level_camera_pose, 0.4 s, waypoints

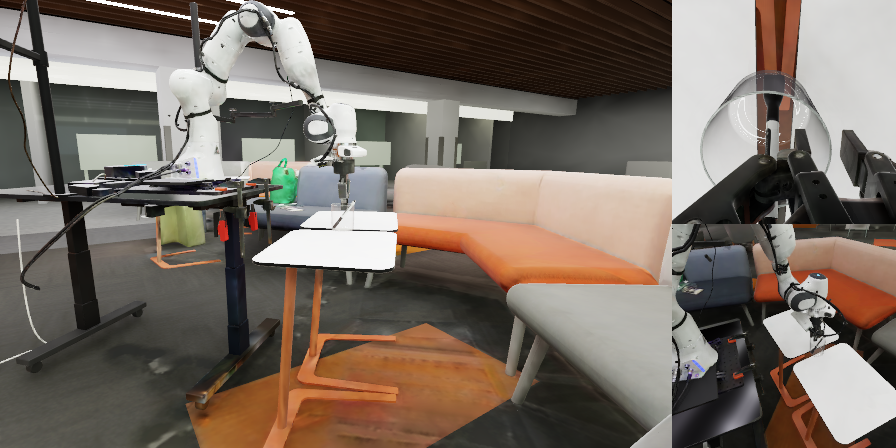R 29 178 1282, 0 100 0, 15 0 99, 29. Camera 256, 0 19 98, 100 0 0
R507544571500600500515500599029

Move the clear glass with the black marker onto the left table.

R507544571500600500515500599000
